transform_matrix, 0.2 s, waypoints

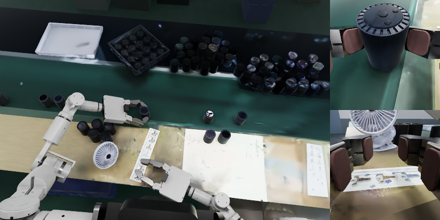R 328 143 61, 37 93 -6, 93 -37 -3, 51. L 667 144 31, 23 -82 -53, -97 -25 -3, 37. Camera 19 -8 1278, 48 3 -88, 8 -100 1
right matrix: 0.050 0.929 0.367 0.328 0.040 -0.369 0.928 0.143 0.998 -0.032 -0.056 0.061; gripper: 0.051
left matrix: 0.104 -0.969 0.226 0.667 -0.520 -0.247 -0.818 0.144 0.848 -0.032 -0.529 0.031; gripper: 0.037

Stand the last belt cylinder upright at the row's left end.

right gripper: 0.057
left matrix: 0.103 -0.969 0.226 0.667 -0.520 -0.246 -0.818 0.144 0.848 -0.033 -0.529 0.031; gripper: 0.026
